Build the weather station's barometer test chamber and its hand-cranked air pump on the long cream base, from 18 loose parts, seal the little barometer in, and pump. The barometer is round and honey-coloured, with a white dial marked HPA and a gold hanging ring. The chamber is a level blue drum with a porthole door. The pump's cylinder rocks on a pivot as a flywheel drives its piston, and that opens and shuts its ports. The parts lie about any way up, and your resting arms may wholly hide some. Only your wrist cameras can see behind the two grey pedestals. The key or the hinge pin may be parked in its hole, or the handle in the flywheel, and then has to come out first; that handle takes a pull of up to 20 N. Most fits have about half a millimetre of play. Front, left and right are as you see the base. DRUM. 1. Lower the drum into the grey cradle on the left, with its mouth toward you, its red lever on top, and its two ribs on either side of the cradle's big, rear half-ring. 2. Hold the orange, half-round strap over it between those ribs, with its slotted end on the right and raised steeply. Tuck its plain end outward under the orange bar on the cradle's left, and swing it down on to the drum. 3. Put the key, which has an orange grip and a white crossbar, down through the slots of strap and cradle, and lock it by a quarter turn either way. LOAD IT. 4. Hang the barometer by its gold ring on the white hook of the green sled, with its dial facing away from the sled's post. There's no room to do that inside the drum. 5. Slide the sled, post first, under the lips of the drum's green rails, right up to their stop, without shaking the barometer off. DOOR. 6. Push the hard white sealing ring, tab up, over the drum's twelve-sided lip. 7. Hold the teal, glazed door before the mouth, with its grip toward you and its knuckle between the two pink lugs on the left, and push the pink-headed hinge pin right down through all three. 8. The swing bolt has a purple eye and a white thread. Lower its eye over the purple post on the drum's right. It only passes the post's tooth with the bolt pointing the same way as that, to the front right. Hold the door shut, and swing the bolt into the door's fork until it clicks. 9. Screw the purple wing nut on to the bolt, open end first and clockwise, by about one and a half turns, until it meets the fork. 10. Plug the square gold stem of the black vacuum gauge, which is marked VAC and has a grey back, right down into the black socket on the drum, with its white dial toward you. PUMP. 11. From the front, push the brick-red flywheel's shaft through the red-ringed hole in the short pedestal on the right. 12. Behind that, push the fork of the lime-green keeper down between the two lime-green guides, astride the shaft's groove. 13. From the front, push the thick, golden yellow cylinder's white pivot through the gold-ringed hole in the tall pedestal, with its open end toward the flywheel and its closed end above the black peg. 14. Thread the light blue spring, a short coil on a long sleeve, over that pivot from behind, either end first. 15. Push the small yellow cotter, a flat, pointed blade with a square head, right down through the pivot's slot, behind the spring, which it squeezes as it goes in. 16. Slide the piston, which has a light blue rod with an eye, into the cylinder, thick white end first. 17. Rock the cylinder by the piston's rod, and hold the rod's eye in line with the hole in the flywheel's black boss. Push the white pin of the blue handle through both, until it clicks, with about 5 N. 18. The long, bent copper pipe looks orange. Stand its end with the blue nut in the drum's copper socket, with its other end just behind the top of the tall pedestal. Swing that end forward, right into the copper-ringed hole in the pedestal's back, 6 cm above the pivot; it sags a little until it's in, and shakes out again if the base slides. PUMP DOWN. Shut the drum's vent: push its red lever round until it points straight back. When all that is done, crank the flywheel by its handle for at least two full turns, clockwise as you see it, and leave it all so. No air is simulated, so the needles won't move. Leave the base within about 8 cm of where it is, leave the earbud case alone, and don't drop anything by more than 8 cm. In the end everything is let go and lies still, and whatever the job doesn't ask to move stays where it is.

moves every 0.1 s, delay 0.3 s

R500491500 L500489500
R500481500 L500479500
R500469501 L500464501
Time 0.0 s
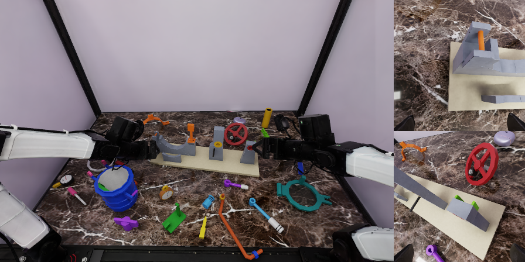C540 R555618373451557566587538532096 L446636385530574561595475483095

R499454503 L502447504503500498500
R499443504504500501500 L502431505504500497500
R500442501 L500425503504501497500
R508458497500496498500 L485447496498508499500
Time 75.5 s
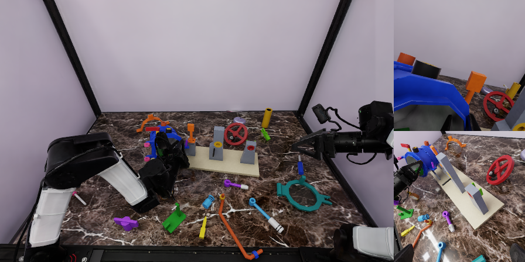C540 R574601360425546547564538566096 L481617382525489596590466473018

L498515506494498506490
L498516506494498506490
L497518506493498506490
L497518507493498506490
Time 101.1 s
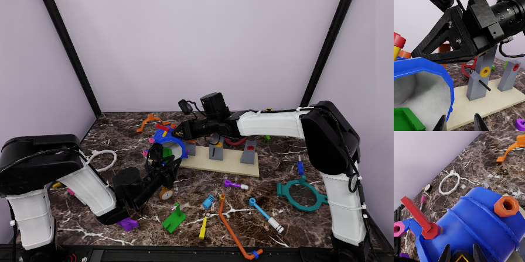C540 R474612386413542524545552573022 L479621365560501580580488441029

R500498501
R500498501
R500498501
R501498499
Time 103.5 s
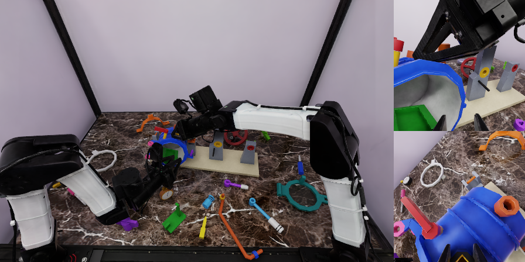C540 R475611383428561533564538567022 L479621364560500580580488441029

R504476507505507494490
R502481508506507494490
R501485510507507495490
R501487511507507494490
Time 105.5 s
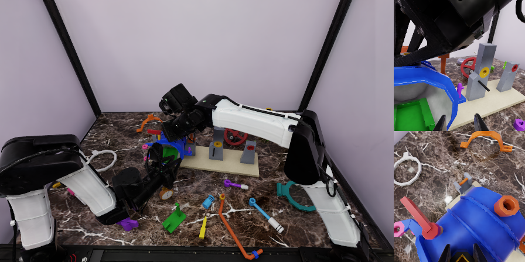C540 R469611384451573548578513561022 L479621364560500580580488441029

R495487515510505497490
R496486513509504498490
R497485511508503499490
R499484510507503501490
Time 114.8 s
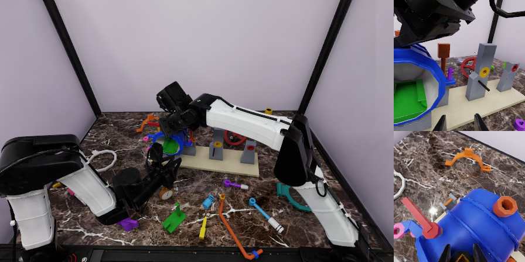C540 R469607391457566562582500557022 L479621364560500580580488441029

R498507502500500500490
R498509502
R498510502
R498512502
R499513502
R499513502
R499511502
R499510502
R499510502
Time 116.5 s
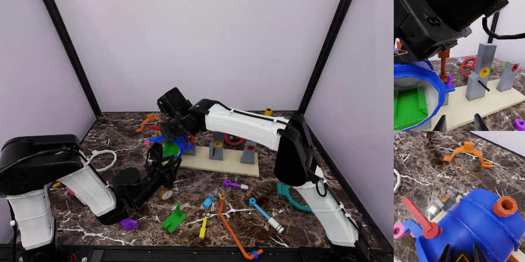C540 R469612392458567561583500556022 L479621364560500580580488441029

R499513499
R499515499499500499490
R500516499
R500518498498500498490
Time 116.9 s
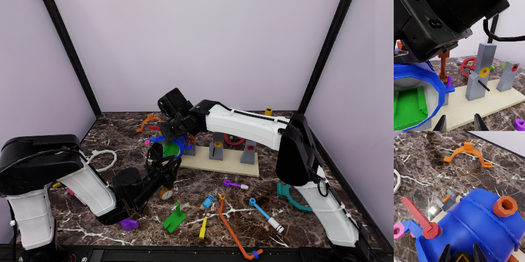C540 R469612392458566562583500556022 L479621364560500580580488441029

R500518498
R500518498
R500517499
R500518498
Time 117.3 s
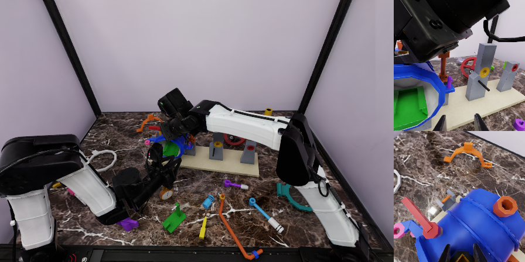C540 R469612392458566562583500556022 L479621364560500580580488441029

R500517498
R500517499
R500517499
R500511499
R500507499
R500507498
R500507499
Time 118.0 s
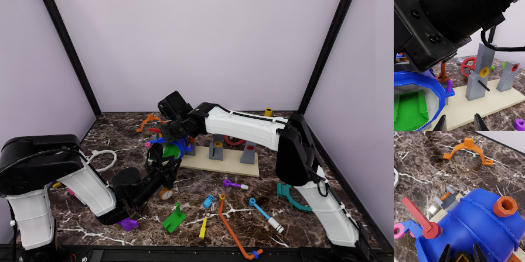C540 R469615392458567561583500556022 L479621364560500580580488441029

R500507499
R500507499
R500506499
R500506499
R501506499
R501506499
R501506499
R501506499
R501506499
R501506499
R501506499
R500506499
R500504499
R500502500500500500490
R500502500500500500514
R500502500500500500513
R500502500500500499512
R502503498
R504502498498500497500
R504502498498500497500
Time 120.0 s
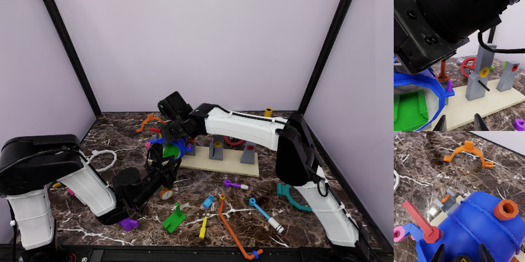C540 R468615393457565563583501556034 L479621364560500580580488441029

R507498493498500497500
R509494487498500497500
R512490483498500497500
R516486481498500497500
R517481478
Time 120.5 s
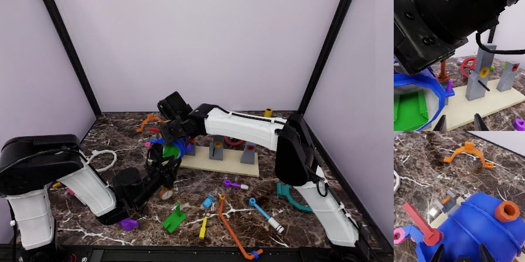C540 R468615393457565563583501556034 L479621364560500580580488441029

R516477476
R511478480
R508479483
R505481488
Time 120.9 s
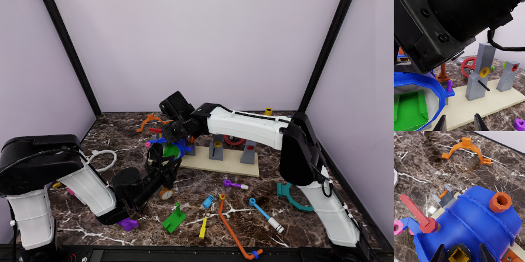C540 R471614390459567561583500556034 L479621364560500580580488441029

R505482490
R505482490
R505482490
R504482491
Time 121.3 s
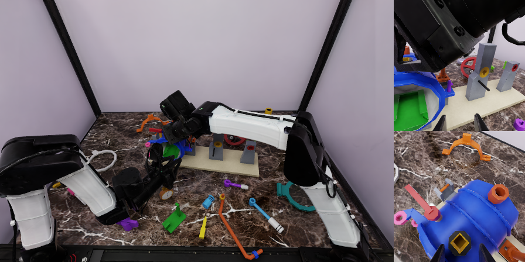C540 R472614388460568561583499556034 L479621364560500580580488441029

R501483496502500503500
R500487501502501504500
R500493504502501503500
R499498505
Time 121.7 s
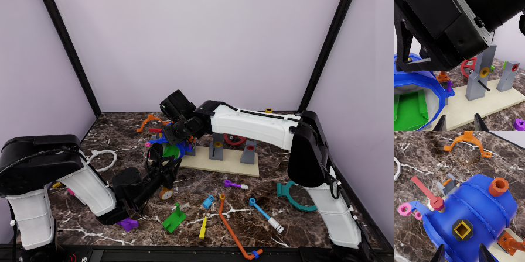C540 R473611385459569560582499557034 L479621364560500580580488441029

R498499506
R498499505
R498498505
R499500503
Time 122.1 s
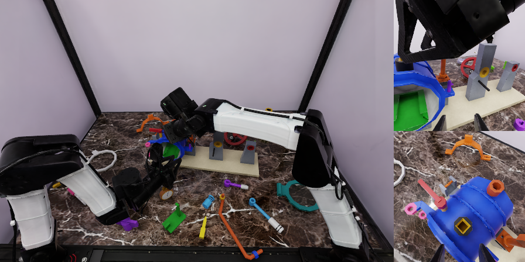C540 R474609385459568560582499557034 L479621364560500580580488441029

R500501502
R500502501
R500503500
R500503500
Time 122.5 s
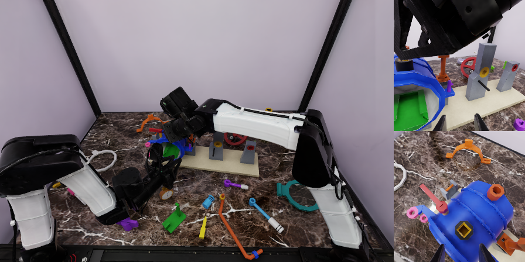C540 R473608385458567561582500557034 L479621364560500580580488441029

R500503500
R500503500
R500503500
R500503500
R500503500
R500503500
R505500505498493498500
R510497512497487496500
R515493515496480496500
R519488516496477497500
R518482511496473499500
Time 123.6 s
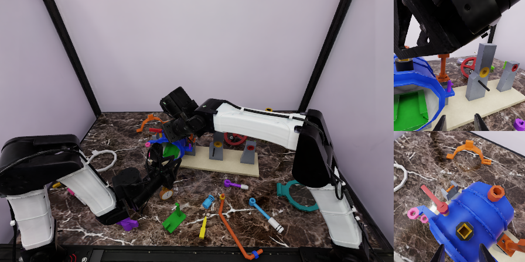C540 R473609386456567560580500559034 L479621364560500580580488441029

R515478503497470500500
R513472498498468503500
R514470496500468505500
R516472494501468507500
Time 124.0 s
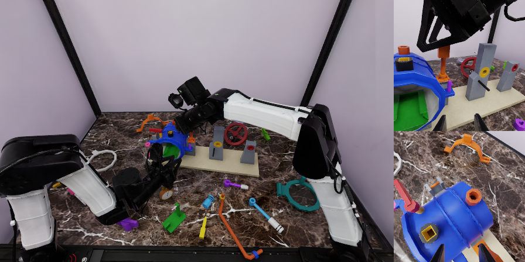C540 R482608395449572547568500574034 L479621364560500580580488441029

R518471493502468508500
R518476491504469511500
R516482489505471512500
R511487487504476511500
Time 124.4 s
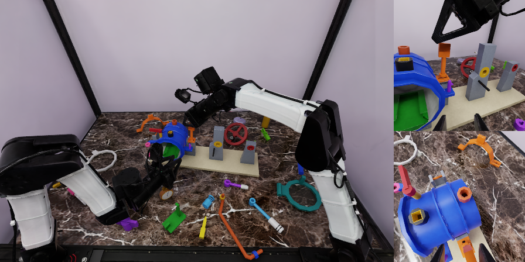C540 R489606398437571532549503587034 L479621364560500580580488441029

R505490488505480510500
R500490489505483510500
R501491489505486509500
R500488490504488509500
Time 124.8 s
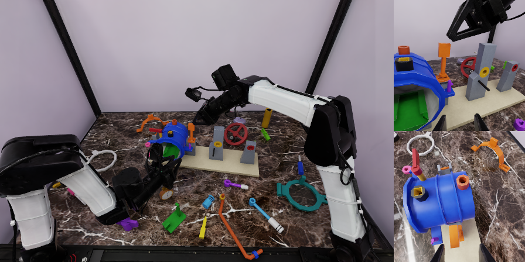C540 R495607399429567523534505594034 L479621364560500580580488441029

R502486493505490509500
R503485494505491509500
R503486493504491509500
R501486493503492508500
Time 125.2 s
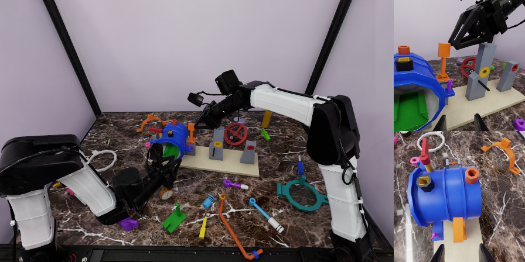C540 R496610397426565517526504596034 L479621364560500580580488441029

R499484493503493507500
R498483493503494506500
R498483492502495506500
R499483492502495505500
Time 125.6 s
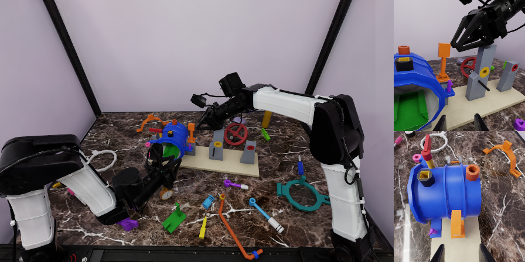C540 R497612397423562516523503597034 L479621364560500580580488441029

R499483492501495505500
R499482493501495505500
R499484494501496505500
R500488496501497503500
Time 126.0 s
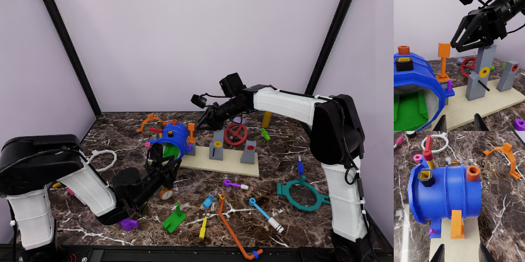C540 R497611397422561515521502598034 L479621364560500580580488441029

R500494498
hold
R500504500
R500504501
